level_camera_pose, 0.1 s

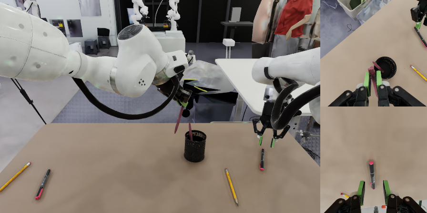R 423 542 722, -20 88 -43, 91 0 -42, 34. L 78 351 713, 45 78 44, 75 -6 -66, 9. Camera 593, 0 46 89, 100 1 0
R606635430480588457591500458034 L520588428545578544575494434009

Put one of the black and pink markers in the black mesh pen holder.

L523588429549573549575493435000
